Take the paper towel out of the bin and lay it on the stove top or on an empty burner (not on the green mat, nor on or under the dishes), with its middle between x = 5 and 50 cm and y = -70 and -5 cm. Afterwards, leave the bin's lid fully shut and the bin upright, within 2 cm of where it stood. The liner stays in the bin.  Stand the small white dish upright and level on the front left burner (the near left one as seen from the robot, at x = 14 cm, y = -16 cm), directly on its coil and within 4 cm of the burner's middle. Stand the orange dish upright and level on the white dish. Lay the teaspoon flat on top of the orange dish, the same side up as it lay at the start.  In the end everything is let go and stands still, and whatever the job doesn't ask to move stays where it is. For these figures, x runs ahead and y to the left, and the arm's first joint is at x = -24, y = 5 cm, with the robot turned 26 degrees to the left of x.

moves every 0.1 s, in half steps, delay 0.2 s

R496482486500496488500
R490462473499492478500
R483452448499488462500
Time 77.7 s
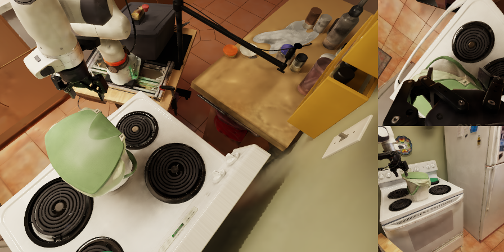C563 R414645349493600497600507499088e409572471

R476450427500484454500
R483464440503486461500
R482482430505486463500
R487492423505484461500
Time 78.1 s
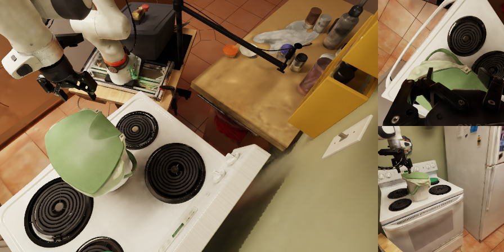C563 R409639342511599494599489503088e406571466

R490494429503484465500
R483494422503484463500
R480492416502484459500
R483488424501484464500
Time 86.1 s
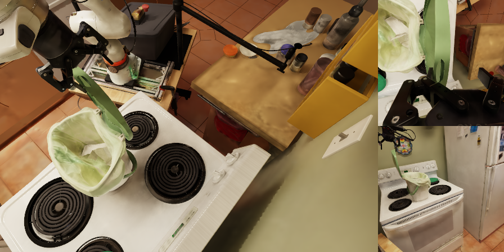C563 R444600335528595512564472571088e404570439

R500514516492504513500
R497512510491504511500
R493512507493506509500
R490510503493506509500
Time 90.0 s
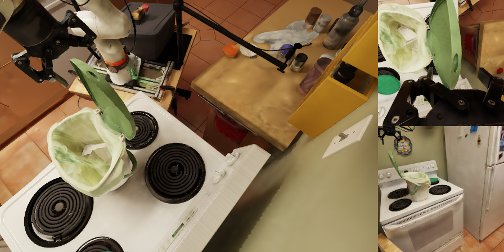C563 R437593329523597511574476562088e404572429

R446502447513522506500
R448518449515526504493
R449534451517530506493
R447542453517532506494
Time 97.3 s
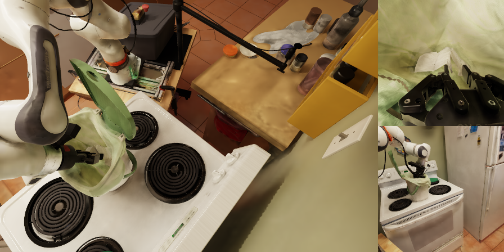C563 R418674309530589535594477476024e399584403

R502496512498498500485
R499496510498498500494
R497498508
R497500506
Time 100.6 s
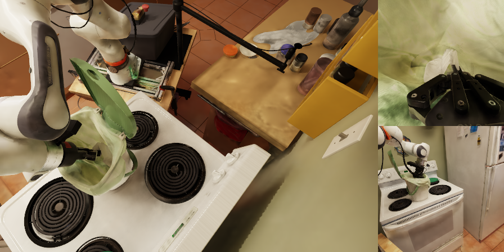C563 R418671311530589535595477478003e400582405

R492336497479502509497
R490330501473504510497
R479336495467504513497
R468346486464504515497
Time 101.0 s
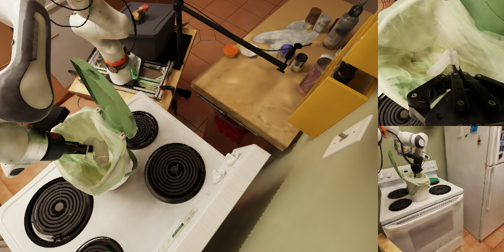C563 R419650309529592527595475481003e400580410

R449394467468502515497
R432440449474502514497
R420478432477500511497
R431500439483498510497
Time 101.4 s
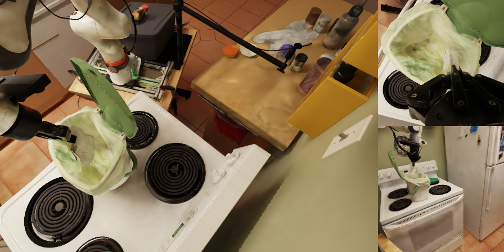C563 R416629306527596511596475485003e400576416

R430512431485498510497
R429514425483496510497
R424514416481496509497
R434510431485496508497
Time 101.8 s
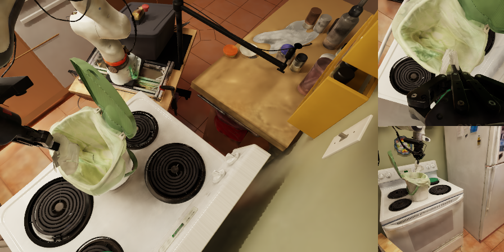C563 R408629298526597505596475487003e399578413

R431510429485496508497
R431512425483494508497
R424512416481494509497
R434510431485496508497
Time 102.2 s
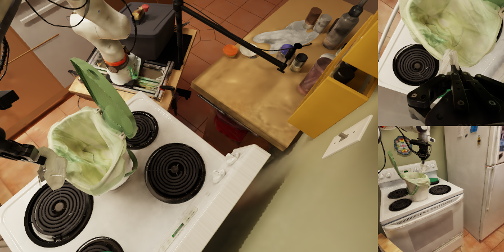C563 R400631288525597499596475490003e397581407

R436524432487496508497
R438536432487496508497
R435548428487496508497
R445540441489496508497
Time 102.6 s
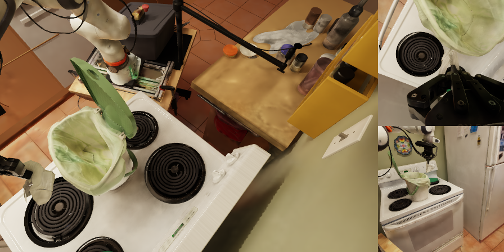C563 R393635280524597495597476493003e394585402

R453552452493496507497
R460562459495496507497
R462574461497496506497
R465560469497496506497
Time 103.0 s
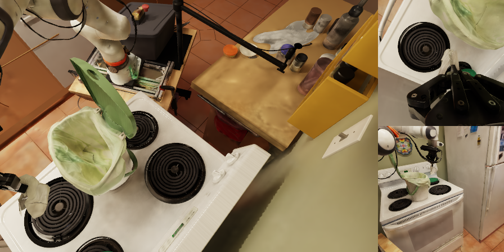C563 R388644273523597493597477495003e393590396

R470566476497496508497
R473572482499496508497
R476582485501498508497
R479568491499498508497
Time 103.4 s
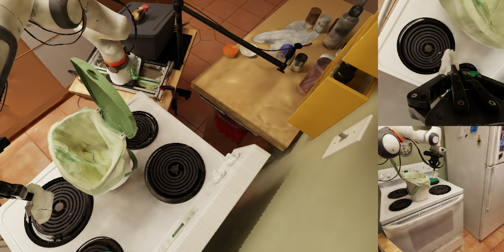C563 R386655270523597495597477496003e392593392

R479574493501498508497
R479576497501496510497
R481576497501496510497
R483572496501496510497
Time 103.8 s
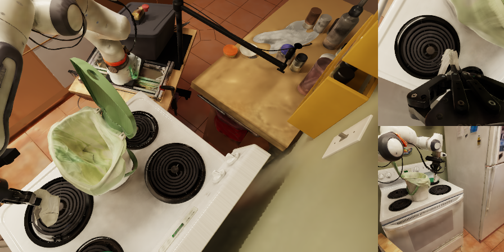C563 R386666269523597497597477496003e391597389

R485562496499496508497
R485548496499496508497
R484538498497496508497
R484528498497496508497
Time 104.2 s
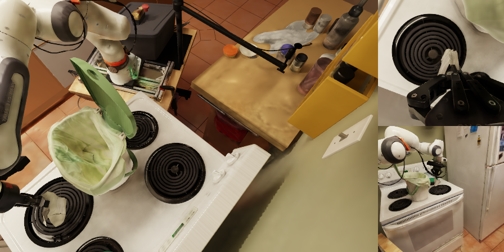C563 R385677268522597500597478496003e391600387

R486524498497496508497
R486520500497496508497
R486520498497498508497
R486520498497498508497
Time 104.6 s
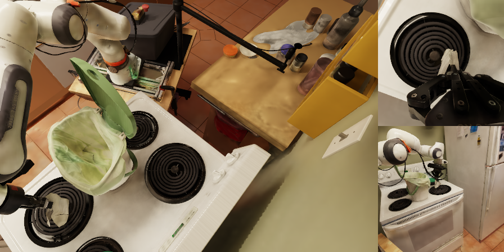C563 R385681268522598501597478497003e391601386

R486520498497498508497
R486514500497498508497
R486510500497498508497
R486504500497498506497
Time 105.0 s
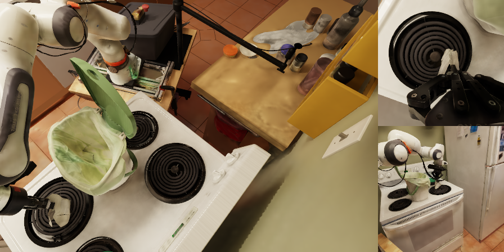C563 R385683268522598502598478497003e391602385

R486502500497498506497
R486500500495498507497
R486500500495498507497
R488500502497498506497
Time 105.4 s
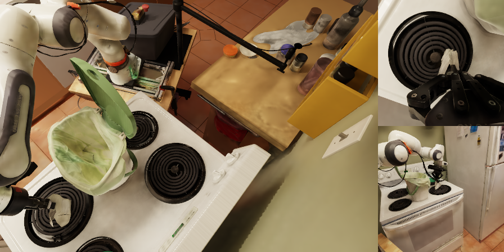C563 R385684268521598502598479497003e391602385

R493498505
R495494507
R497492506
R499494506
